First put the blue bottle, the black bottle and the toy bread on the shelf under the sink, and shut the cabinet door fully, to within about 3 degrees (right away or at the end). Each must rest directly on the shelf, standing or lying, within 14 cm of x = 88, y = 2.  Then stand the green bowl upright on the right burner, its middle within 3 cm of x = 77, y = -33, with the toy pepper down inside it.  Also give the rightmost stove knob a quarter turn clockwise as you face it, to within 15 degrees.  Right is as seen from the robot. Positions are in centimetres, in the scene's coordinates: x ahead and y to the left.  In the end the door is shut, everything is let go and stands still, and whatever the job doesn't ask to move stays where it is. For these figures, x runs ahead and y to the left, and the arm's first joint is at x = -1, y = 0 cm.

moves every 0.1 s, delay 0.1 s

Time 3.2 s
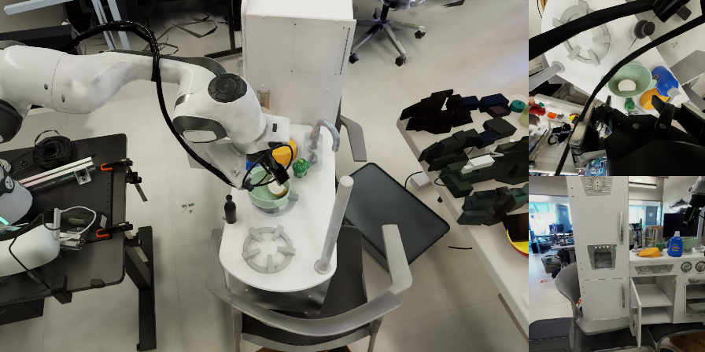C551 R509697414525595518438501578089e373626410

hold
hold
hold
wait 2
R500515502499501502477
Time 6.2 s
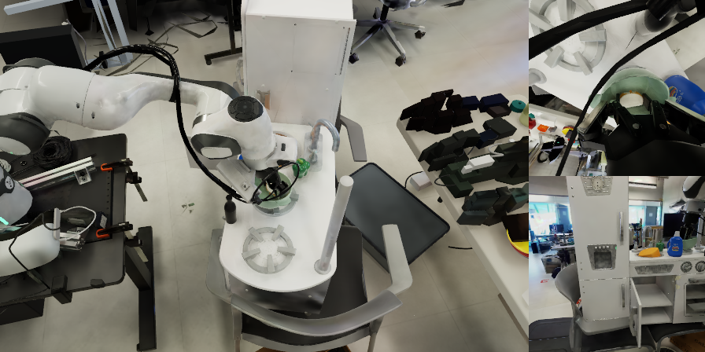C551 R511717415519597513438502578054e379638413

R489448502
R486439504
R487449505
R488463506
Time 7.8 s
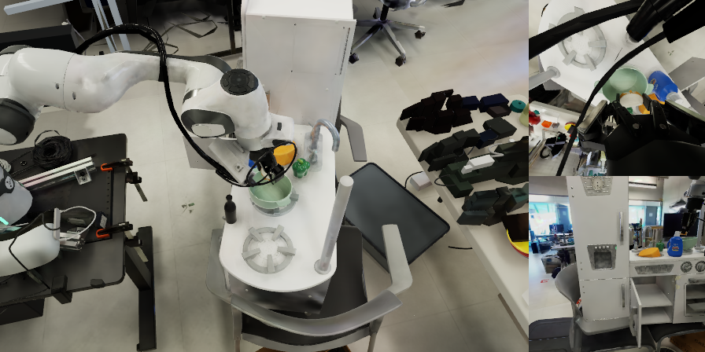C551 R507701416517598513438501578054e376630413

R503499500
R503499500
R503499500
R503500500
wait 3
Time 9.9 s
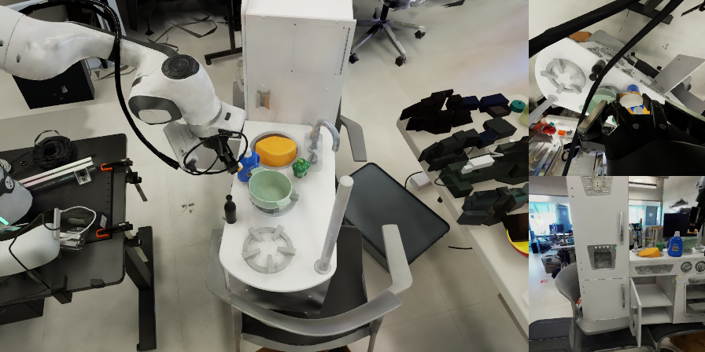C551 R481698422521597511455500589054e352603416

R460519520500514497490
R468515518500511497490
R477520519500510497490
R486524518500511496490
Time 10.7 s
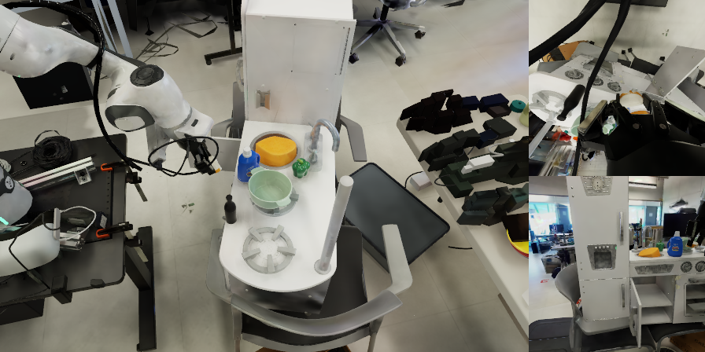C551 R466713433529595508474500597054e345597420

R510538517499509494490
R510533515499507495490
R511536516499507496490
R512537517499507495490
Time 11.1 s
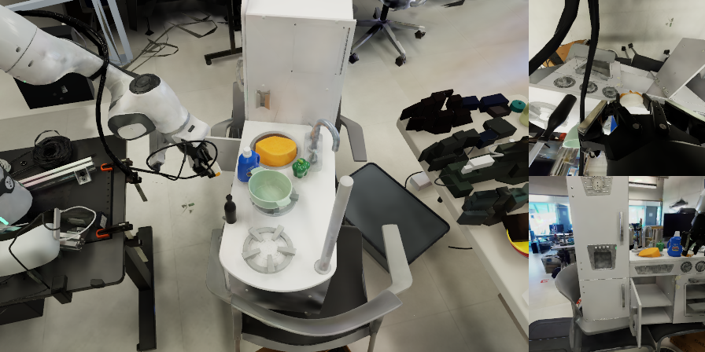C551 R466723438534594505482501598054e349600423

R513540519499508495490
R512534516499506496490
R512536517499507496490
R513537518499507495490
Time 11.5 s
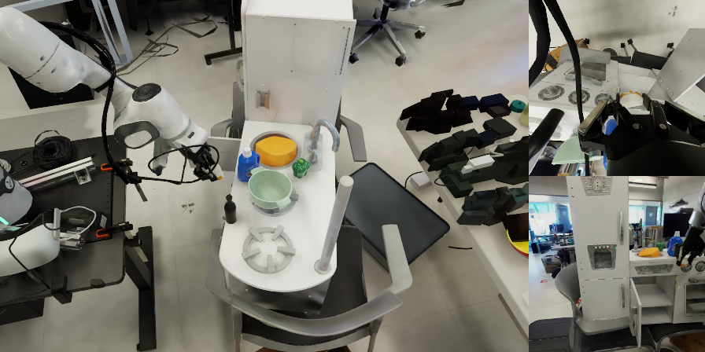C551 R467733443538593503489501599054e355604427

R514540520499508494490
R514534517499506495490
R514536518499506495490
R517538518498506495490
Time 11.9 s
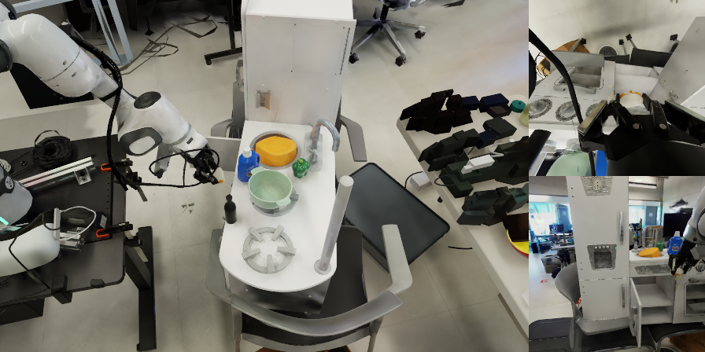C551 R467744448542591501496500600054e360610435

R519542520498507494490
R519535519498506495490
R520538521499506494490
R522539521499507493490
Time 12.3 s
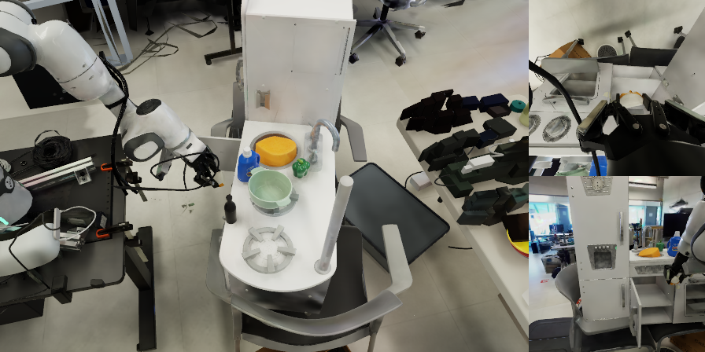C551 R467754452545589498503500600054e365618445

R523543522499507493490
R522537519498506494490
R528538519498505492490
R535538517498504490490
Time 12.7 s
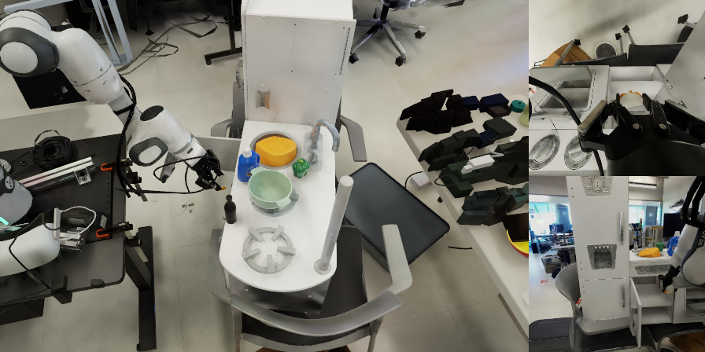C551 R468764457549587495510500599054e368628456

R540541517497504489490
R536535515497502491490
R541533513497501489490
R547530511497500487490
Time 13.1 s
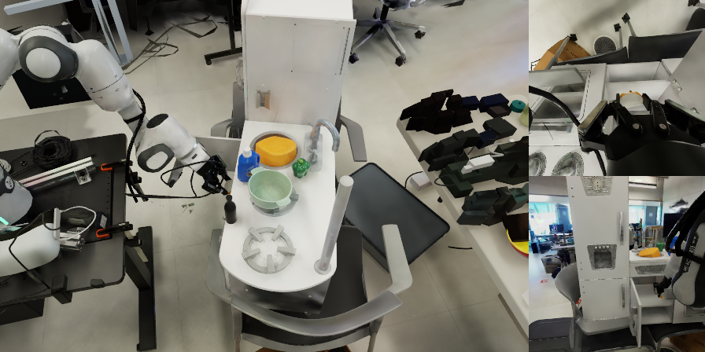C551 R474774459555583492515500599053e370642464

R554530509497500485490
R546526510497499488490
R547527512497498488490
R546526513497497488490
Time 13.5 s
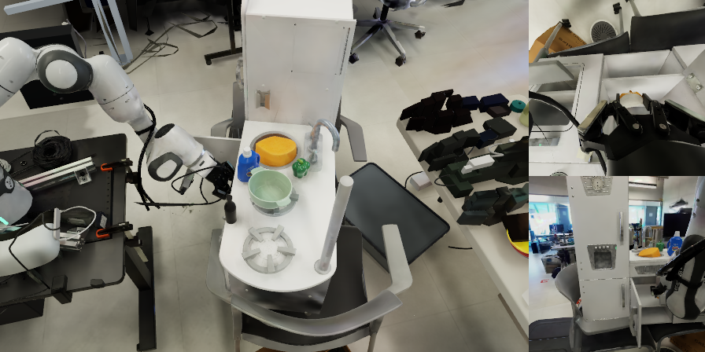C551 R485780458564576488518500598053e372656468

R544523513498497488490
R541522514498497489490
R536521515498496490490
R532518516498496492490
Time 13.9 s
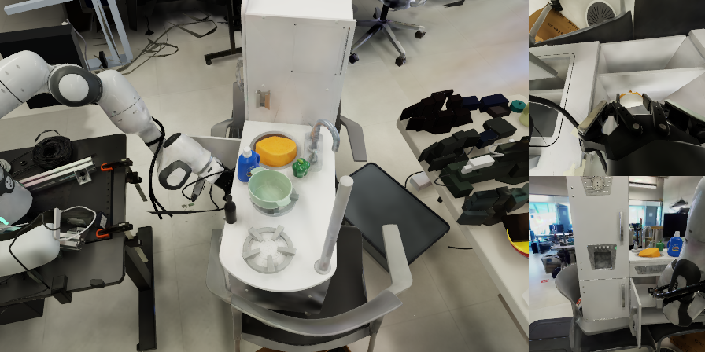C551 R495784456571569486519500598053e373670469

R525515518499496494490
R521514519499496495490
R518513518499497496490
R516512517499497496490
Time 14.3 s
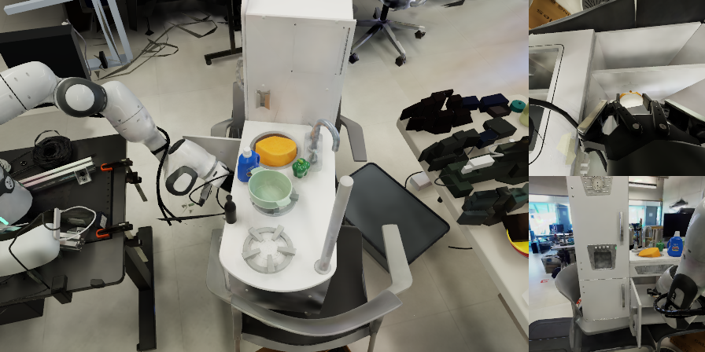C551 R501786455575565486518500598053e372680468

R514513517499497497490
R513514517499497498490
R512514517499497498490
R510514517
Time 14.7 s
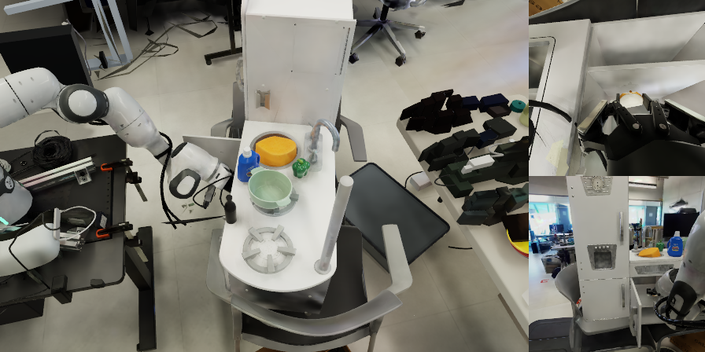C551 R504787455578562486517500598053e372685467

R507513518
R504513518
R503512518
R502511517
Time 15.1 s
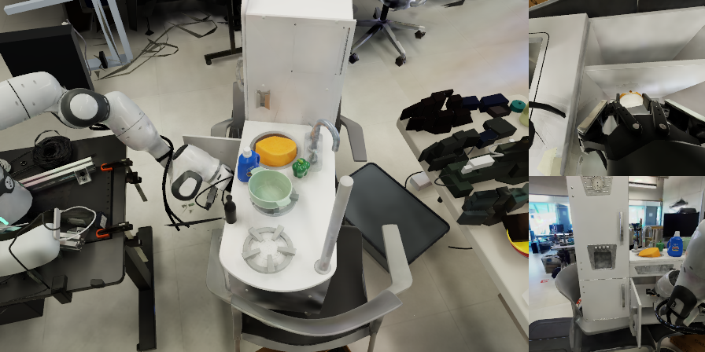C551 R506788455579560487517500599053e372689466

R502511516
R501509515
R501506512
R501503507
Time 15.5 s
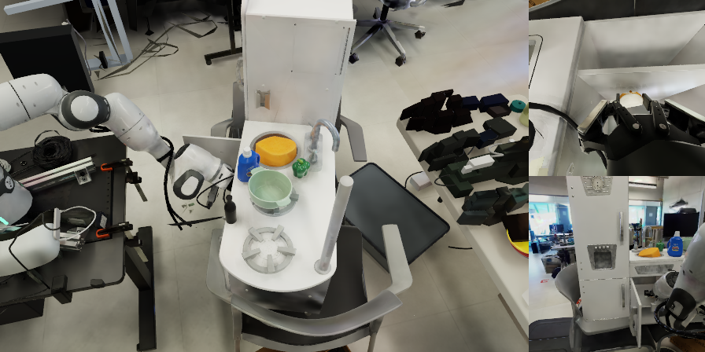C551 R506790458578561487516500599053e371691465

R501500502
R501498499
R500498498
R500498498
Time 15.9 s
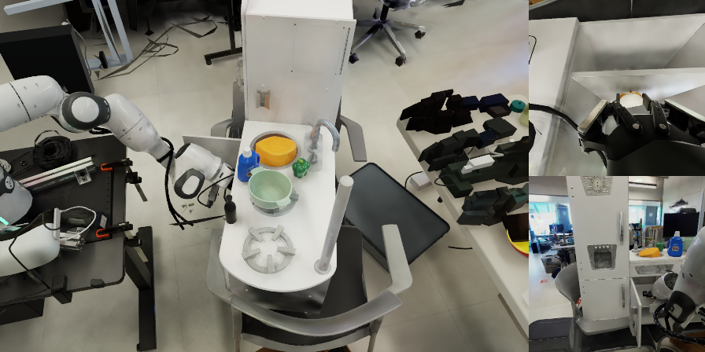C551 R507791460578561488515500599053e371692465

hold
hold
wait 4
R499499499500501500514
R499499499500501500512
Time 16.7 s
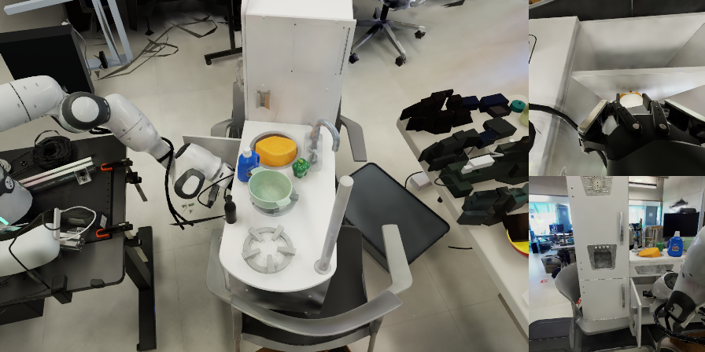C551 R507791460578561488515500599053e371692465

R499499499500500500512
R499500500500500500507
R484495502501500505500
R470491505501500510500
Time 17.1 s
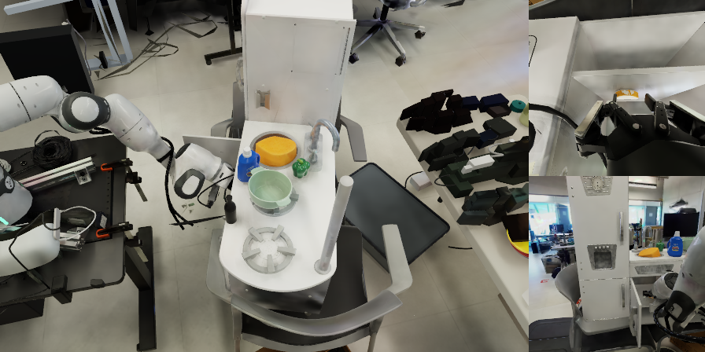C551 R507790459578561487516500599066e371691466

R471490506501499510500
R464483509502498512500
R458479508502497513500
R455478506502496514500
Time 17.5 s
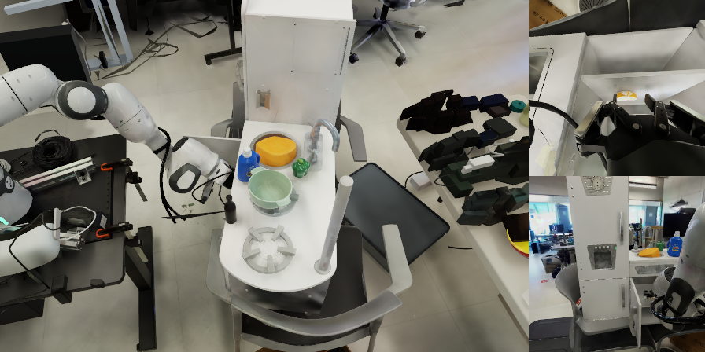C551 R500789460573568487517500599066e372680468

R449466503501492515509
R444455500501488516509
R444441494501483515506
R445430490501479514500
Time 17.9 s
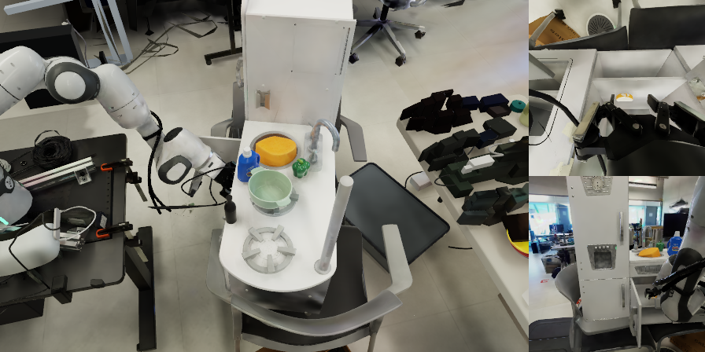C551 R488783461563577491511502599075e374660465

R459442491501483509500
R461439489501482508500
R460439490501481507500
R461434487501479507500
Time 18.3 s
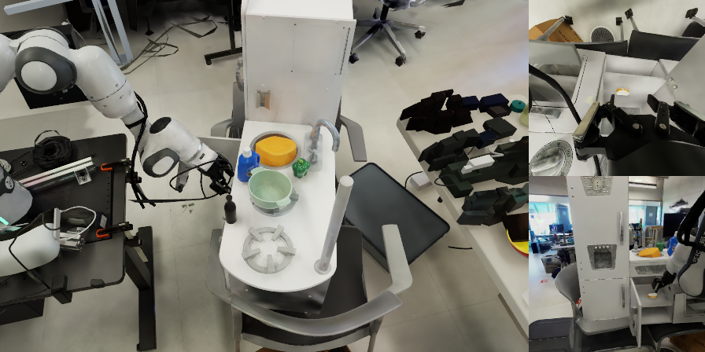C551 R478767458555583502494502600075e374635451

R464426480500479506500
R474419473500481502500
R481416468500483498500
R490418466501487494500
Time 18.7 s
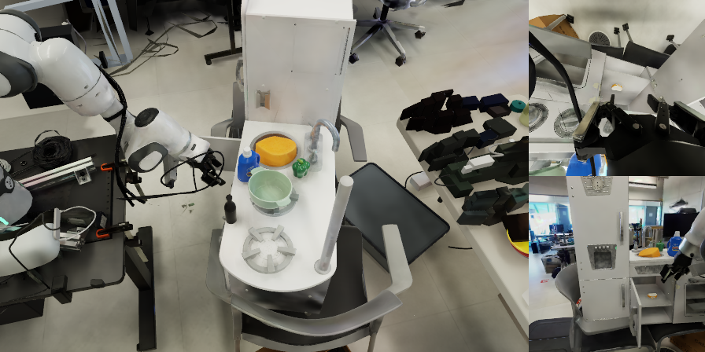C551 R470749455549586513475499597075e367617430

R497422465502489491500
R506426463502492489500
R513429462503495486500
R519430461504497485500
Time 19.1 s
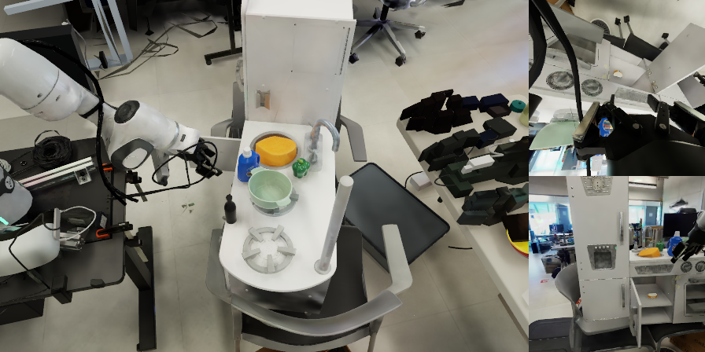C551 R470727447554581522465498594075e356607410

R522430462504497484500
R525429462505498483500
R527428461505498482500
R522447470504499486500
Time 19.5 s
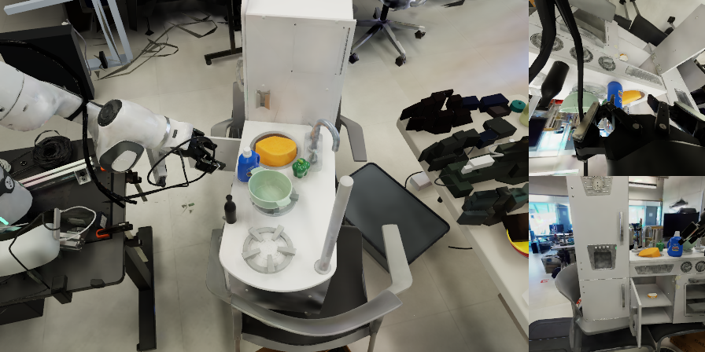C551 R474708438564572526463499593075e347604397

R518466479504499490500
R515480488503500493500
R514485492503500494500
R514486492502500495500
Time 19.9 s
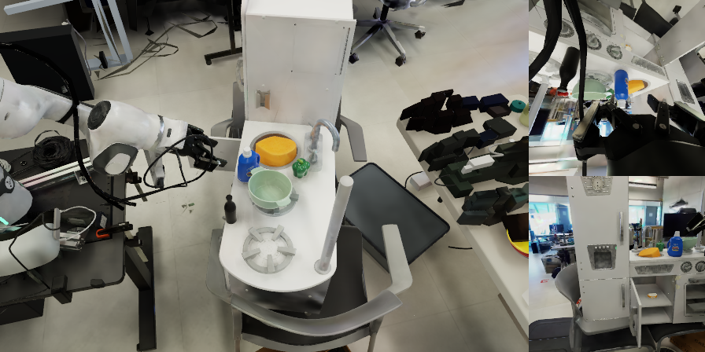C551 R476701434567568528462500592075e343604391

R514485490502500495500
R513488489501500495500
R509492491501501497500
R505497495
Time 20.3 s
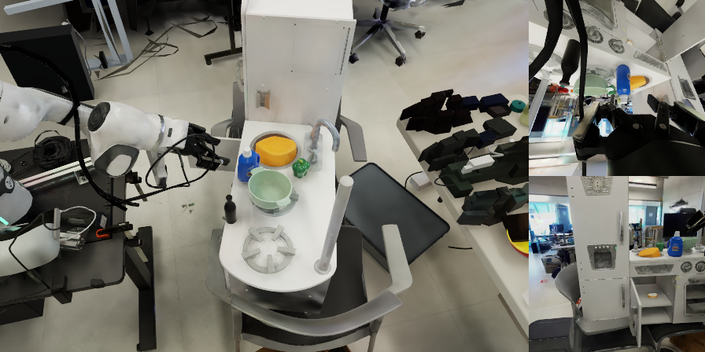C551 R479698432570565529462500592075e343605389

hold
hold
hold
hold
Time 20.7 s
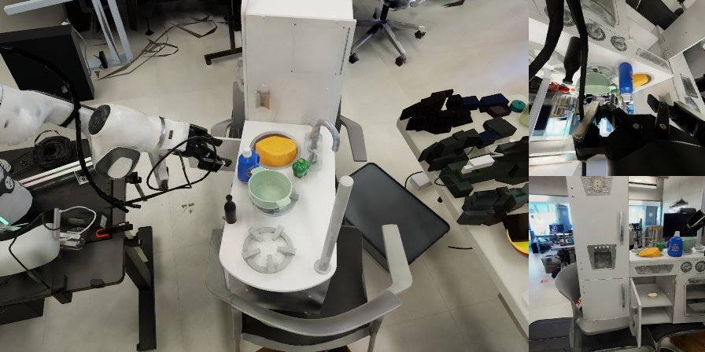C551 R480697431571564529462500592075e344606388

hold
hold
hold
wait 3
R499500498
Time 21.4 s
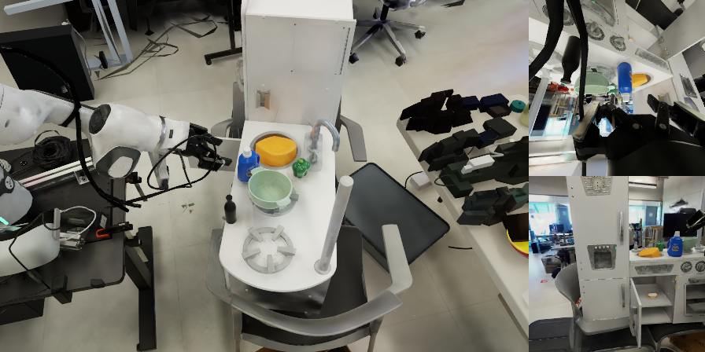C551 R480697432571564530462500592075e344606388

R499500498
R508512502500499500492
R517523505500497500492
R518523506500497500494
R525529510501495499500
R530534511501495499500
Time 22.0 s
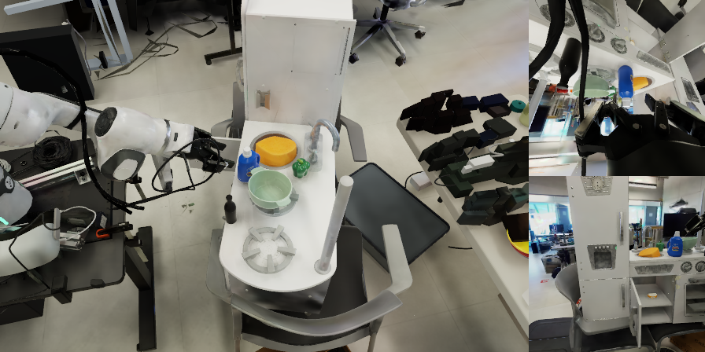C551 R482702432569566529460501592066e348608389

R528530509502495499500
R527529509502496499500
R526527509502497498500
R524527508
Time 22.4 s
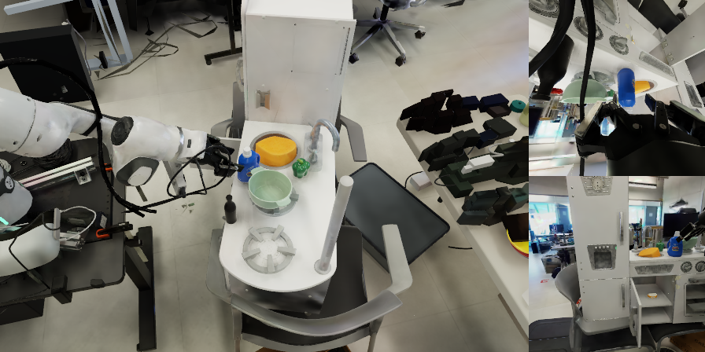C551 R487709435568566532457501590066e355615388

R524527509
R518521508
R514514505
R509509502502499499460
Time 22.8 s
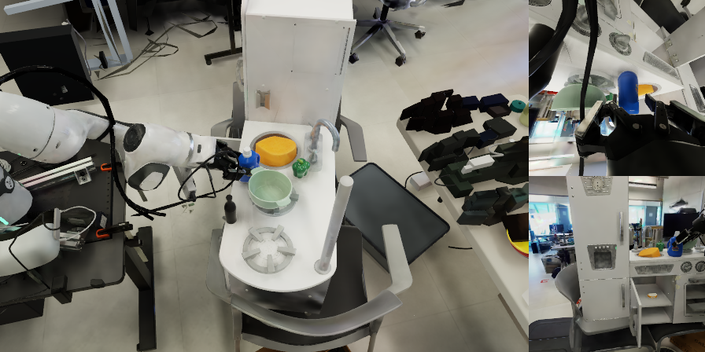C551 R492715437568565533456501590066e360620389

R507507500501499500460
R505506500501500500460
R504507501501500500460
R503507502501500500460
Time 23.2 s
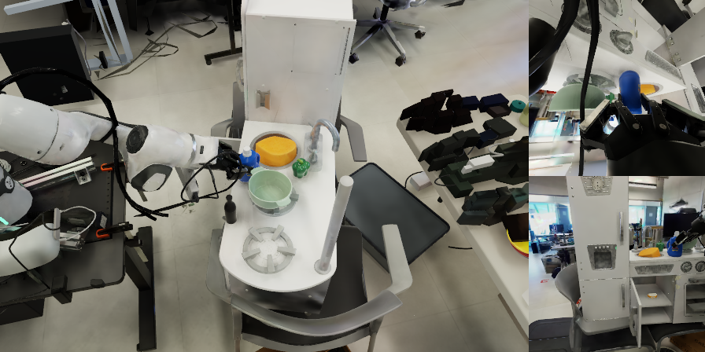C551 R493715437569565533456501590046e361621389

R502507502501499501460
R500507502501499501460
R499507502501500501460
R497506501
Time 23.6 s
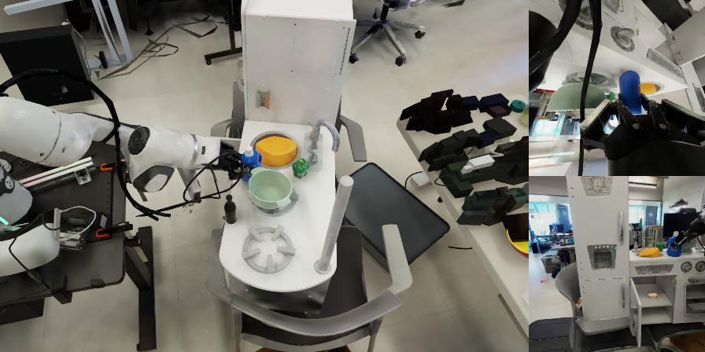C551 R495715437569564533456501590045e362622389

R496506501
R496506501
R496506501
R494498501
R493490501
R491478501
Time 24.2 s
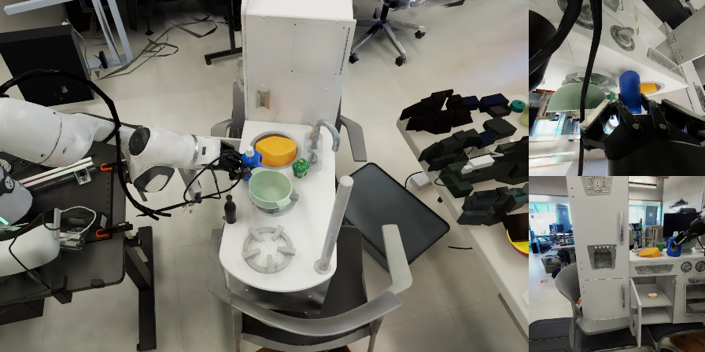C551 R495715437570563534456500590045e362622388

R490467501
R490468499
R490475497
R489484496
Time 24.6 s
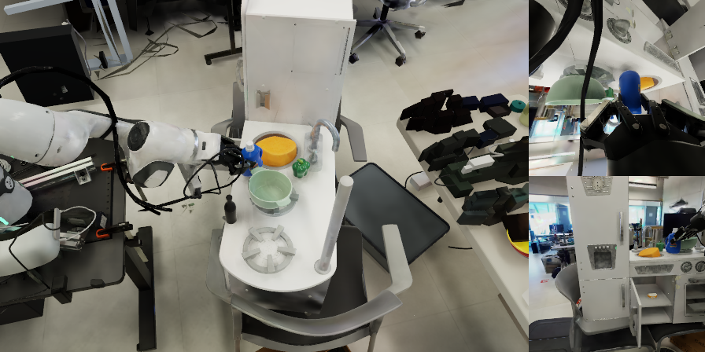C551 R495710438569563535456498590045e360622387

R489489497
R490490497
R491489497
R492489496
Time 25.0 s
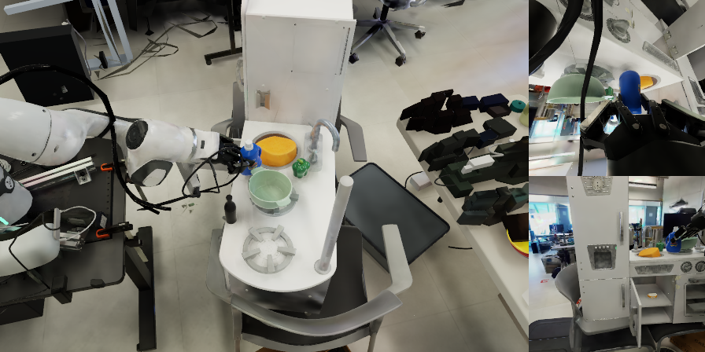C551 R494709438569563535455499590045e359620386

R494491497
R496494498
R498498500
hold
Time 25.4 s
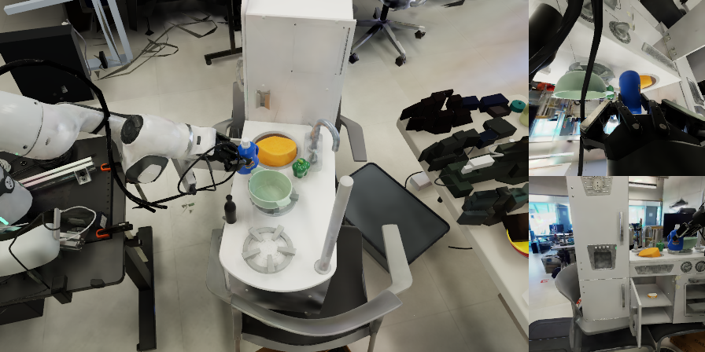C551 R492706437569565534455501590045e357617387

R502501501
R503501500
R503501500
R503501500
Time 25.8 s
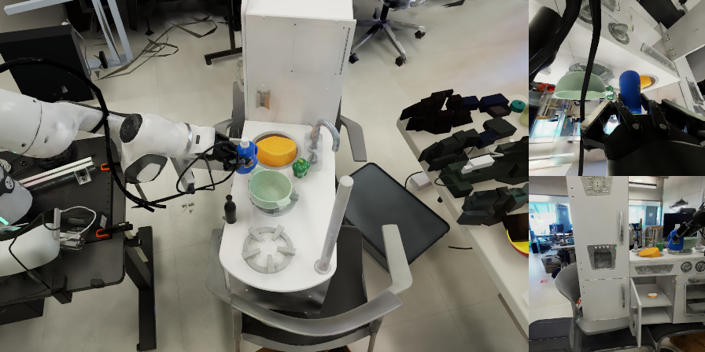C551 R491706437568565533456500590045e356617388

R503501500
R503501500
R503501500
R503501500
R489499504499501502490
R474498508498503505490
R470497509497504506490
R460500513496506508490
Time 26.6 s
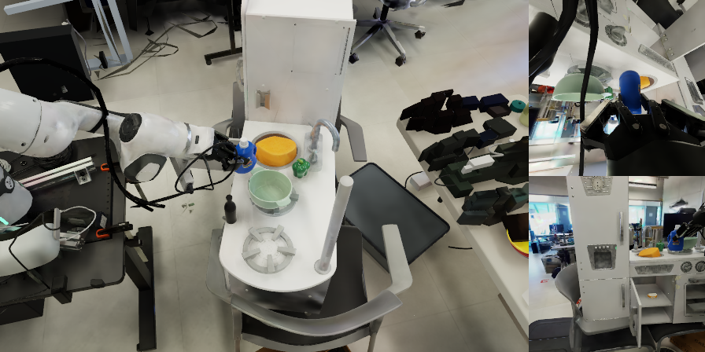C551 R490707439568566533457498590045e356615389

R454504514494507509490
R449508515493509510490
R458504510494507507490
R464509509495508506490
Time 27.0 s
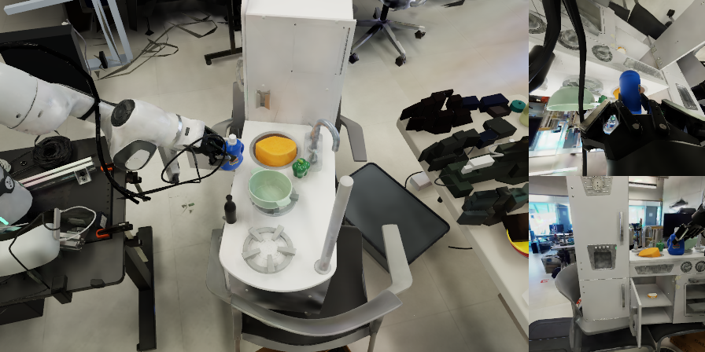C551 R480711444563573528462497592045e353608398

R469517508495508505490
R471528511496509505490
R477521512497507503490
R483523515499506502490
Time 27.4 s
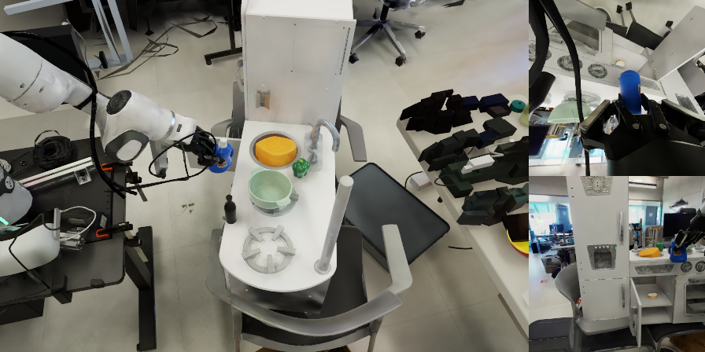C551 R472718447559578520469499595045e352603412

R488527513499506502490
R490535512499506502490
R493531511499504502490
R495536513499504502490
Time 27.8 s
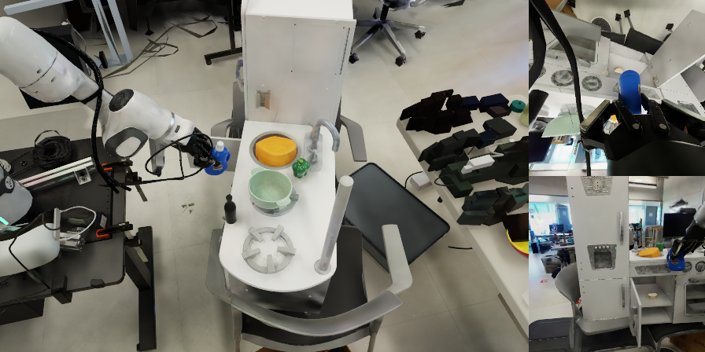C551 R468726451557581515475499597045e354604423

R498539513499504502490
R500544513499505502490
R503536513500504501490
R505538514499504500490
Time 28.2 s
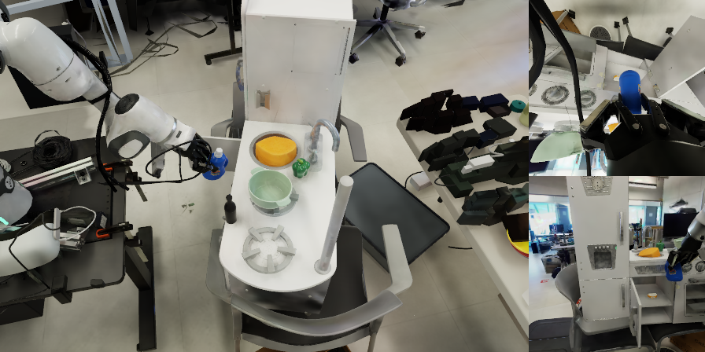C551 R466737454554583512480499598045e359608432

R506540514499505500490
R505545515499505501490
R505537514499504500490
R507539514499504500490
